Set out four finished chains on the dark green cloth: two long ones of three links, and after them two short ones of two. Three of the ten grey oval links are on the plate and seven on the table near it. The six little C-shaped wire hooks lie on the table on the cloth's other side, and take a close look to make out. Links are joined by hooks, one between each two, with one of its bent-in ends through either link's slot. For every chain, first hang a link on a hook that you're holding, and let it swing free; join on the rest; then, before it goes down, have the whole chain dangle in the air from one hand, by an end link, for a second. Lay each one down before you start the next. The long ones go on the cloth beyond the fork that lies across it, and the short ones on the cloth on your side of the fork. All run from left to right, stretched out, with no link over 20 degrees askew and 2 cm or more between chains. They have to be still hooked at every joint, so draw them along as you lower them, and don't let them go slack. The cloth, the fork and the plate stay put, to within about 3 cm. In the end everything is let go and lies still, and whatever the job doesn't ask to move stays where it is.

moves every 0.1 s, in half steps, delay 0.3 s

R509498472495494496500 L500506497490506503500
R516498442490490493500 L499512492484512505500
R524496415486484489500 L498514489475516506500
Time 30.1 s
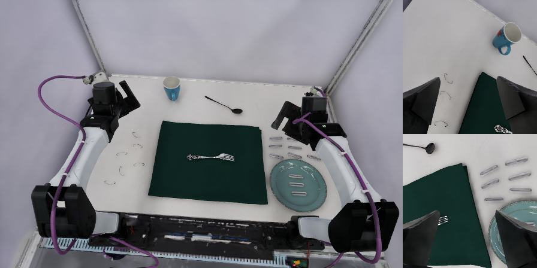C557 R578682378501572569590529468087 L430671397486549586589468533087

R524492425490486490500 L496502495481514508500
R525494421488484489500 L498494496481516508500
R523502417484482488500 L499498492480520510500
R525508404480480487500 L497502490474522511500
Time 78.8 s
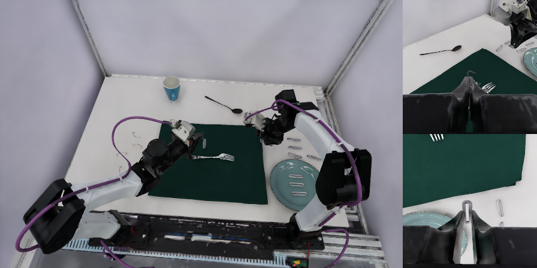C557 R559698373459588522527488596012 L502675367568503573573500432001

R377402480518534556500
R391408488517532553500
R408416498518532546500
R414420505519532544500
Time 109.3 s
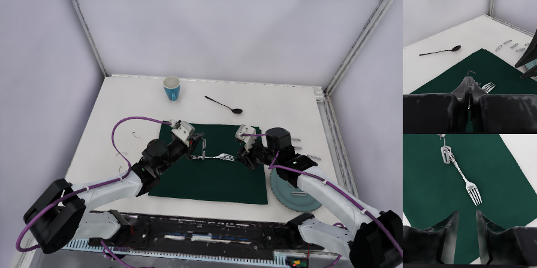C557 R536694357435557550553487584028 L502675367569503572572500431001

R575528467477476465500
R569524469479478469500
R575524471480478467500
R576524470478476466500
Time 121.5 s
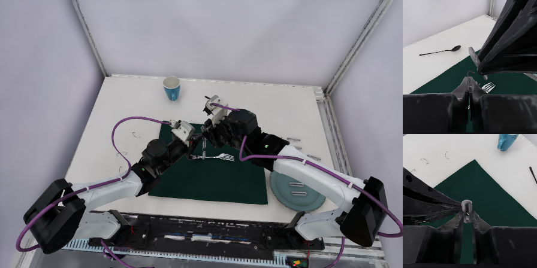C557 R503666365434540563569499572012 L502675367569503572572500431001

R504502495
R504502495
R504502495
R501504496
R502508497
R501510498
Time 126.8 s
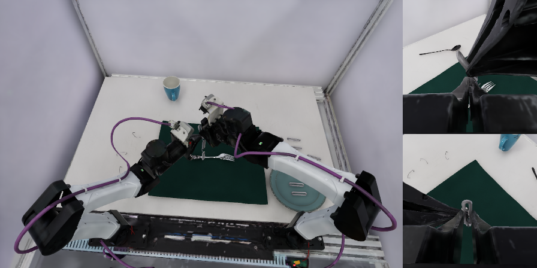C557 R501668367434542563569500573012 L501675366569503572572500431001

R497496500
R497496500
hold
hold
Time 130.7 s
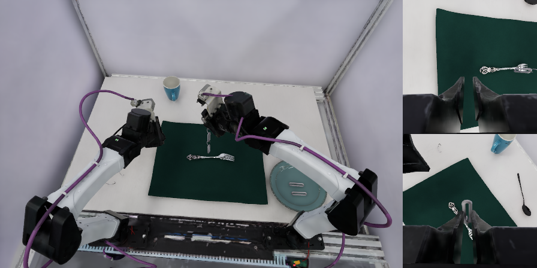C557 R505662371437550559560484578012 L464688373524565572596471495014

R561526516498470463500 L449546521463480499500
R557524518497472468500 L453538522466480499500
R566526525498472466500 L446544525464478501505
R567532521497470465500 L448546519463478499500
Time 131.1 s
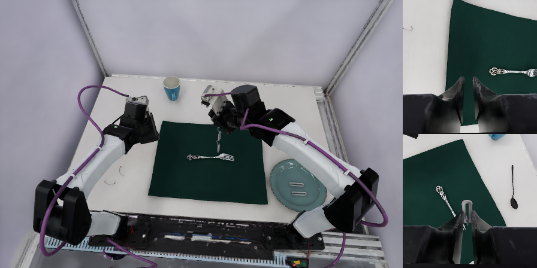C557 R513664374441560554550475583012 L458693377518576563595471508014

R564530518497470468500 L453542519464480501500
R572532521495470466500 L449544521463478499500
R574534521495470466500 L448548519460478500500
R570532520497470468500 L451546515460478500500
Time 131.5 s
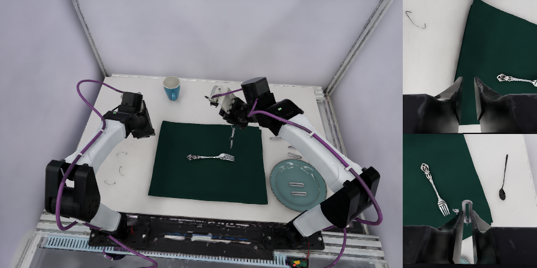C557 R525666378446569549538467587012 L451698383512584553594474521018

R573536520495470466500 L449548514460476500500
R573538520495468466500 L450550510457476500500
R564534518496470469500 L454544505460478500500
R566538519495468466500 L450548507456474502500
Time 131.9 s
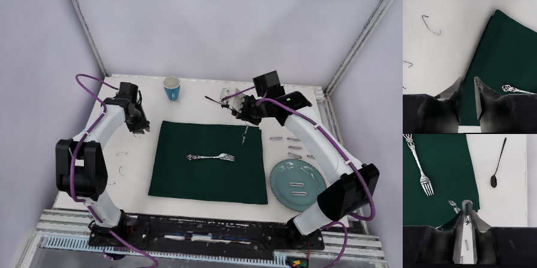C557 R538670382454576545524461589012 L444703389507591541591478534018

R568542519495466464500 L448552503452472501500
R554534515496472469500 L458544496459476501500
R556536515497472465500 L456550492453474502500
R553534513496472462500 L456550485448472503500
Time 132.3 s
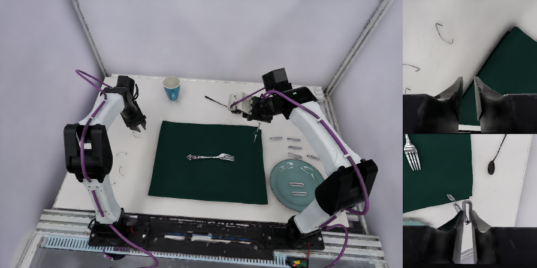C557 R550674386463584540505458591012 L438709396504596526587484547018

R541528509496476469500 L462536487458476503500
R532526507495480474500 L461546478465482503506
R520522503494484478500 L466544462469488504506
R514518501493486482500 L468538473476490505505
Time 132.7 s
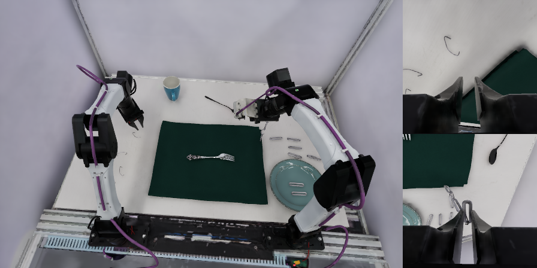C557 R556677388471588538489457590012 L434714401503599514582490557018

R513520500492490484500 L468538486482492504500
R508520499492490487500 L469536484484492505500
R506518499491492488500 L471532485485494506500
R504518498492492491500 L474528485486494505500
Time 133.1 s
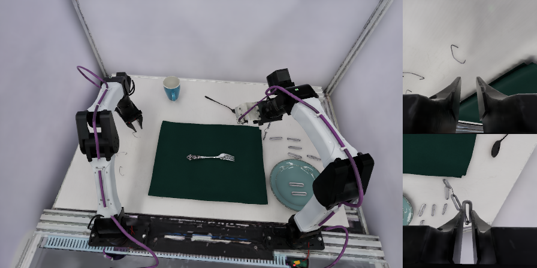C557 R560678389478590537478458588012 L431719401503600505579495561024

R502520497492494491500 L474528488486494505500
R502520497492494491500 L472530487486494505500
R501520496492494491500 L472528487486494505500
R498520496490494493500 L476524482486496505500
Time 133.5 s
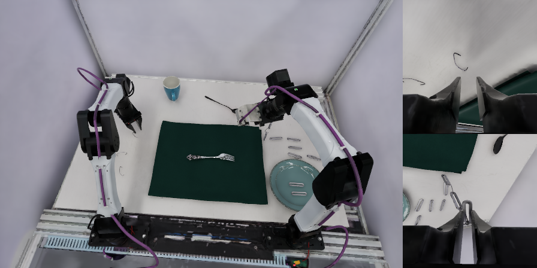C557 R561679389481591537475459587012 L430722402503600504578496562024

R496520495491494496500 L479518482488496506500
R495520494490496497500 L480514480488496506500
R495522494488496499500 L482514481488496506500
R495520494490498500500 L482514481488496506500
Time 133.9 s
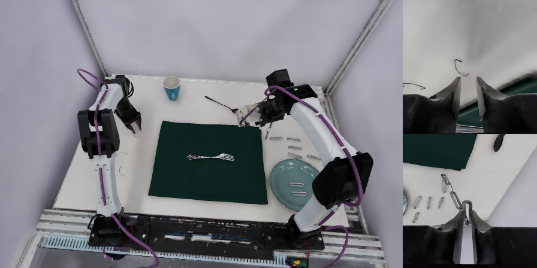C557 R562678389483591538472458587012 L429724403503600503578496563024

R495510496493498500500 L483512482489498504500
L488510483490498503500
R497494500 L492504487494498501500
R497494500 L498500493
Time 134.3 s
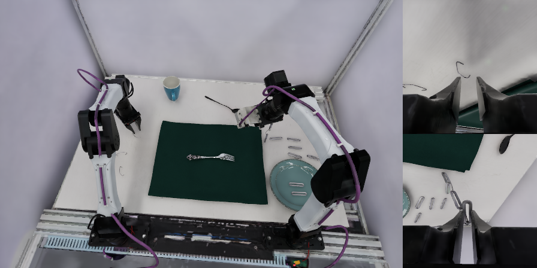C557 R562682389484593533471463588012 L428725402501600501578499563024

hold
hold
hold
hold
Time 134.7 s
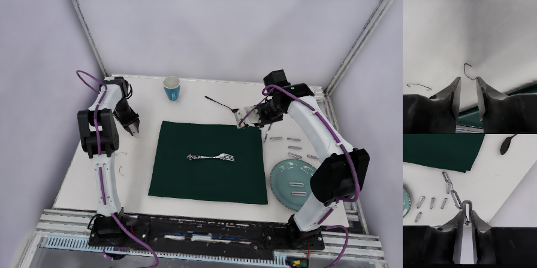C557 R562681389484593533471463588012 L426726401500600498577501564024

hold
R486502502
R476504502
R460508503
R452512507
R450516510
R449514514503508500500
R445514516506508499500
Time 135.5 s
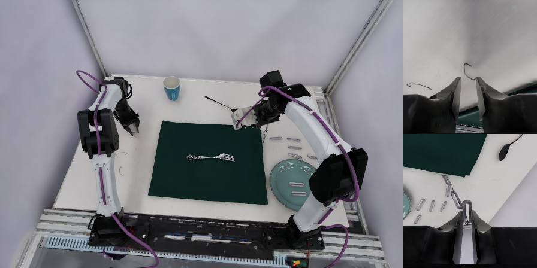C557 R557682388482593532468464588012 L426726401500600498577501564024

R442512521507510500500 L502496501
R439518521507510500500 L503496502
R440526523507510500500 L502496504
R443538522507510500500 L502496504
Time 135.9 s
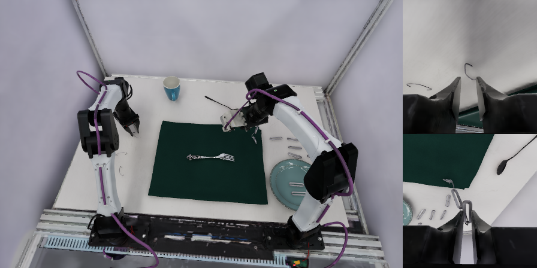C557 R546685387482594530466466588012 L427726400500600497577501564024

R446544522507510500500 L502496501
R445548523507512500500 L500496503
R444554521507512500500 L502496501
R440554523506518499500 L502496501
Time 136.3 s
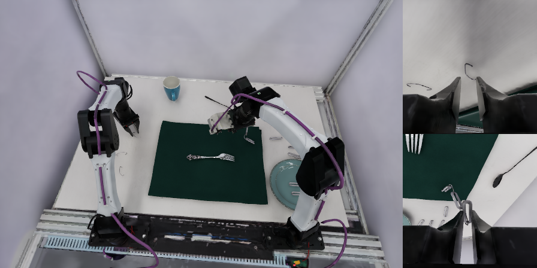C557 R536690388482594530466465588012 L427726400500600497577501564024

R438548523506526499500 L502496501
R437546527507536500500
R439540531509544502500
R446542532509550502500
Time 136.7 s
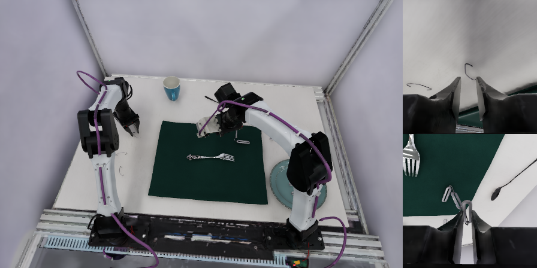C557 R526698389484594529468467589012 L427726400500600497577501564024

R451544531509552502500
R459548527508550499500
R466550522507546498500
R474550515507540498500
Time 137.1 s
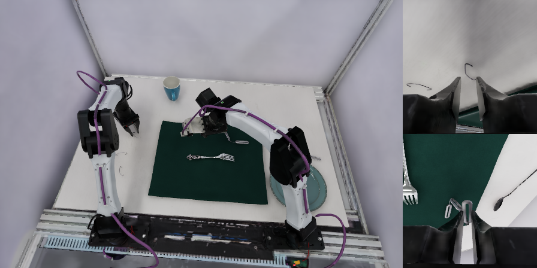C557 R515705392489594533483466592012 L427726400500600497577501564024

R480550510505534496500
R487548508505528496500
R486546512505522496500
R487540510505518496500
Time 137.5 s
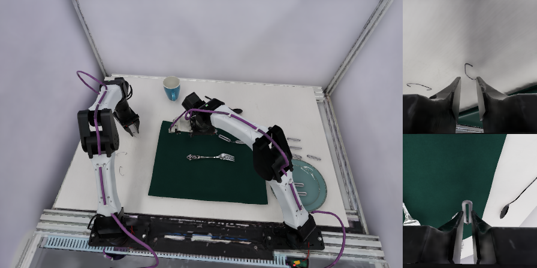C557 R508713394494593535498465594012 L427726400500600497577501564024

R484536511507514498500
R484530511507510498500
R484526511507508500500
R485520514507508500500
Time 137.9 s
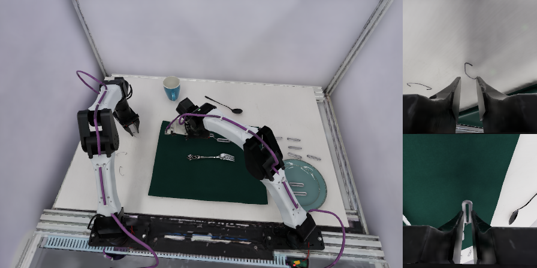C557 R505720394497594535503465594012 L427726400500600498577501564024

R488516516507508500500
R485514516508508499500
R488512513508506499500
R490512510507506498500
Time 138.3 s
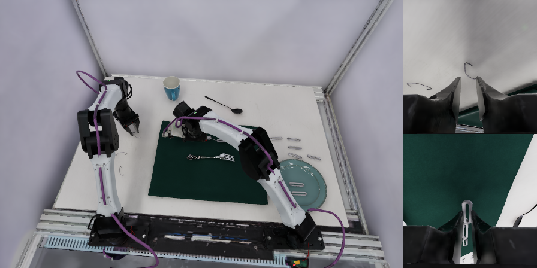C557 R503723393498594534504466594012 L427726400500600498577501564024

R490510507505506496500
R494506511507506498500
R502506507505508496500
R510506503504508495500
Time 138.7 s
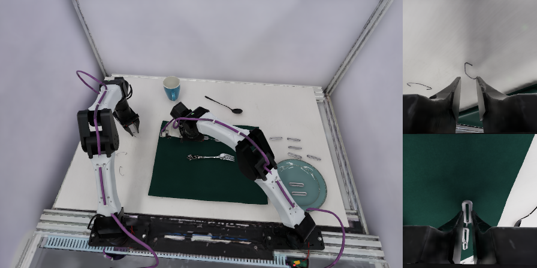C557 R499725395497593536504465593012 L427726400500600498577501564024

R513506502504508495500
R512506504504506495500
R512506504504506495500
R510506503502504494500
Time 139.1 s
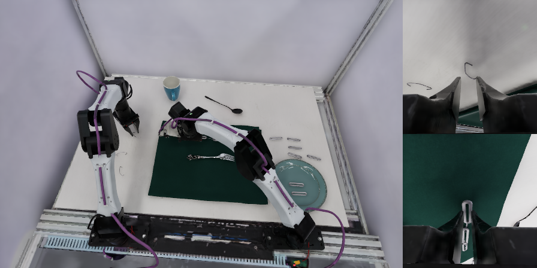C557 R498725395496593536505464593012 L427726400500600498577501564024

R509508502501504496500
R507508500
R504506498
hold
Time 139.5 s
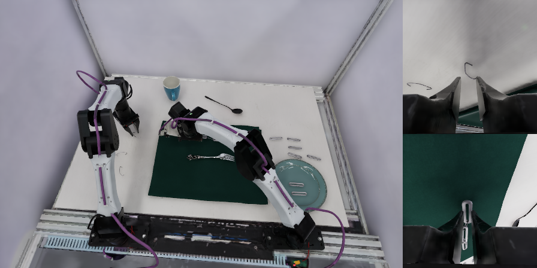C557 R499725396498593538506462592012 L427726400500600498577501564024

hold
R501500498500500500514
R501502498500500500507
R501502498500500500505
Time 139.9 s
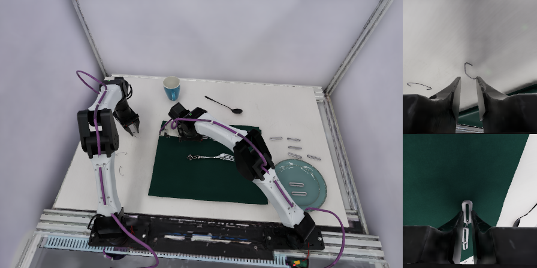C557 R499725396499592538507462592012 L427726400500600498577501564024

hold
hold
hold
R499496502
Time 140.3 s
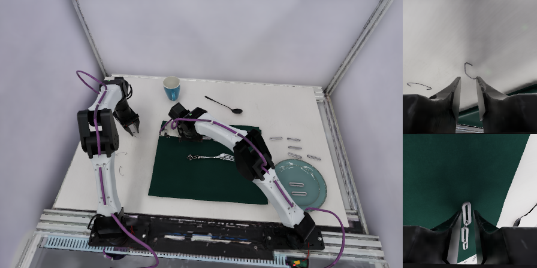C557 R500726395500593538507462592019 L427726400500600498577501564024

R497478498
R498462493
R498428493505500504500
R496392495508498506500
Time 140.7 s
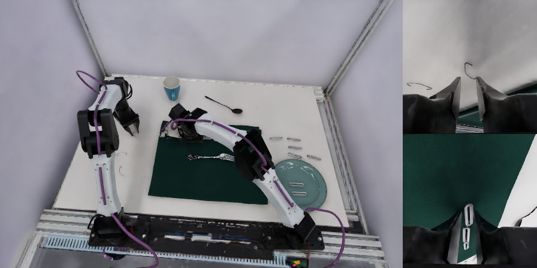C557 R500726395500593537506463593019 L427726400500600498577501564024

R497386498508512516500
R495384504509524527500
R502398504509536534500
R507418500505542536500
R515432496501544538500
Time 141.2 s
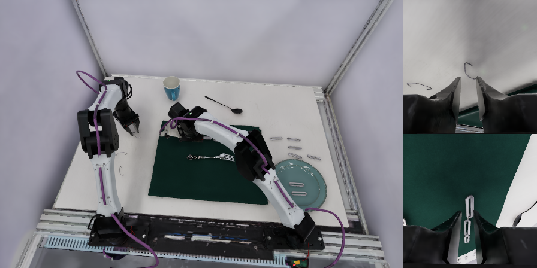C557 R500721393501593537508463593019 L427726400500600498577501564024

R524442498498546539500
R528446499499546542505
R525442504502546544505
R523438502503546545506
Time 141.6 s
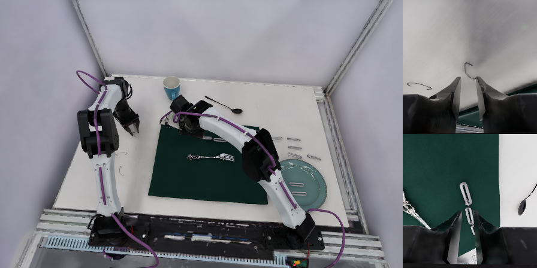C557 R501713392497592539529464589019 L427726400500600498577501564024

R519434504505546546500
R520436503508546546500
R523440502506546545500
R526442502506546545500
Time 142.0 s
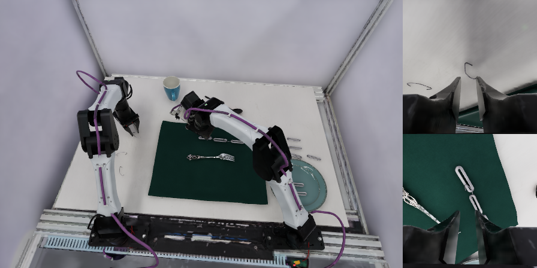C557 R508710390494592538552471580025 L427726400500600498577501564024

R525440507508546546500
R528442506508544546500
R525442507506544545500
R512448511508532536500
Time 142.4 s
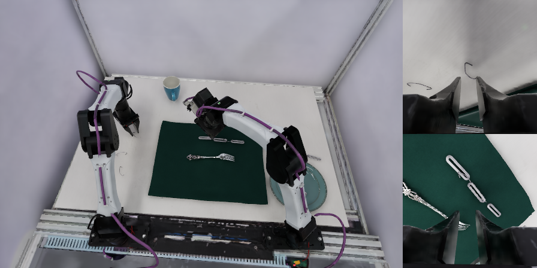C557 R516706388489591540575481564026 L427726400500600498577501564024

R506450512508522529507
R504456508508512523507
R509460504506508519505
R514458505507508518500
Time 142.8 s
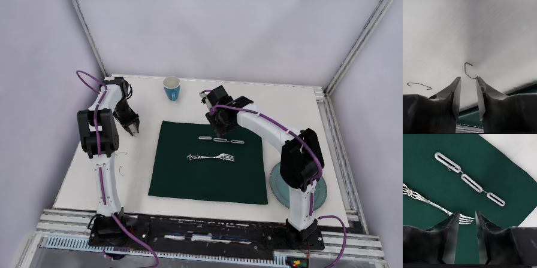C557 R521702387486589543587490549027 L427726400500600498577501564024

R511456508508506516500
R510458507509504514500
R508460506508504513500
R510460507508504513500
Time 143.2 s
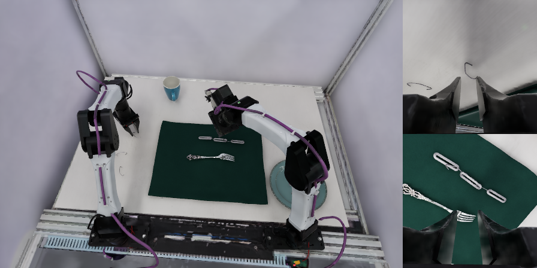C557 R523700386484589543590495544032 L427726400500600498577501564024

R506462509508504513500
R504466508506502512500
R500470507507500510500
R497472508507500510500
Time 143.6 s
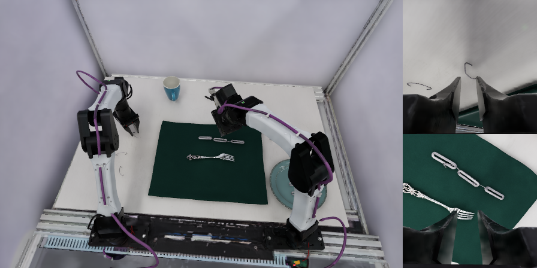C557 R525699386483588544590496542032 L427726400500600498577501564024

R497472508507500510500
R497470510507500510500
R497472510508500509500
R498480509505500506500
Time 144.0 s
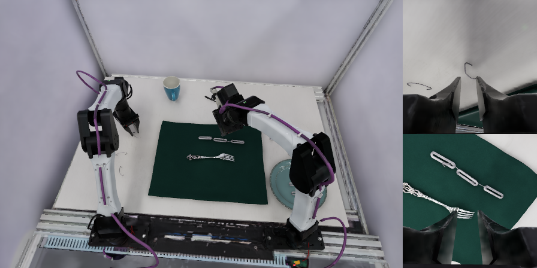C557 R526698386483588544591497542032 L427726400500600498577501564024

R495492506
R496502502
R499504502
R499504502
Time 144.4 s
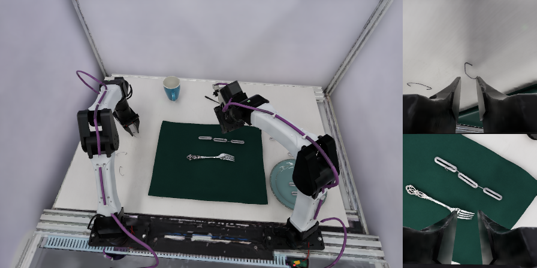C557 R525694387480586547591499541032 L427726400500600498577501564024

R499504502
R499504502
R499504502
R499504502
R499504502
R499504502
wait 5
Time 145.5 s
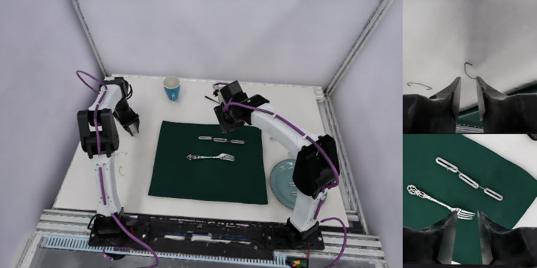C557 R525695387479586547591500541032 L427726400500600498577501564024

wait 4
R525510504498484493500 L497506500
R547522508492470487500 L494512498
R572530511489456482500 L492514497
R584540511485450476500 L492518494
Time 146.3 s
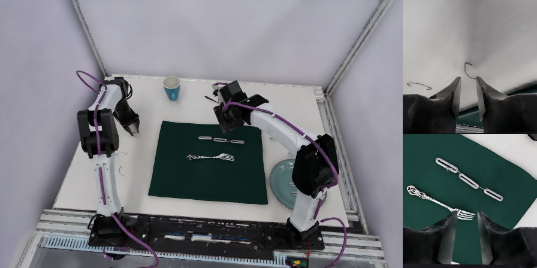C557 R525695387479586546591499542032 L427726400500600498577501564024

R589542505484444475500 L492514497
R586538500482438477500 L493510500
R585536497481436478500 L493508500
R588534496481436478500 L493506500
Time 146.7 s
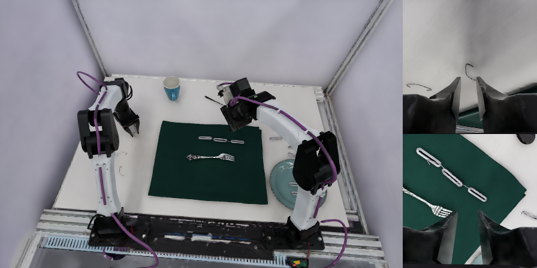C557 R537699392480589540583493556032 L426727400500600497577502564024

R560526490485450484500 L494506498
R560528487482450484500 L494510498
R562528487482448484500 L497512498
R551522489484458488500 L498510499
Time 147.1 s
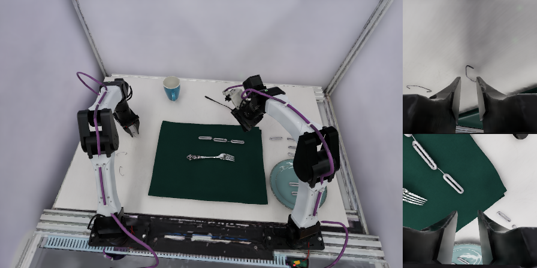C557 R549703394481593531568490572032 L426727400500600498577501564024

R564528488481456486500 L500510500
R570530487479452484500 L500510500
R574532491479446482500 L500510500
R581538489477442480500 L500510500
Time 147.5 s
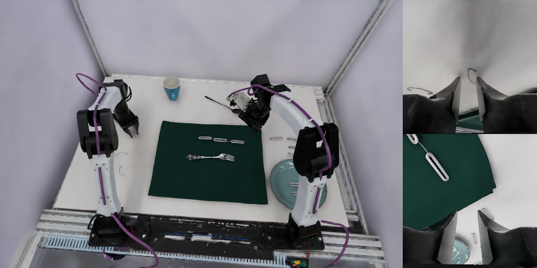C557 R558706396483596524552488584032 L426728400500600498576501565024

R579540485476442479500 L500508500
R576540485477440478500 L501508498
R569540485475440476500 L500508497
R563540483477442478500 L501508496
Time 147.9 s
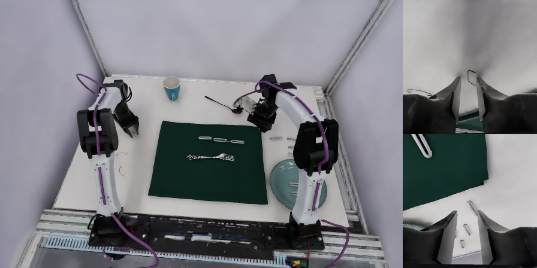C557 R570711399488598514530490595032 L425729400500600498576501565024

R544530481479454482500 L500506497
R534530478481466488500 L501506498
R525528477486476492500 L501504498
R524530478486484495500 L501504498
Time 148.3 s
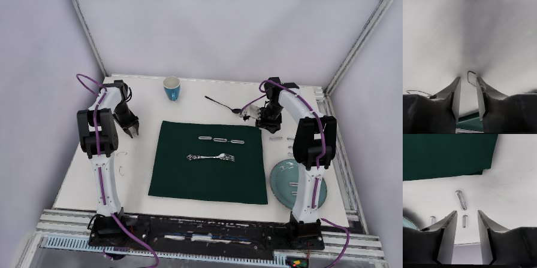C557 R578716400495600507508494600032 L425729400500600498577501564024

R522532477488488496500 L501504498
R519538474485490496500 L501504498
R518540473485492496500 L501504498
R516540472484492498500 L501504498
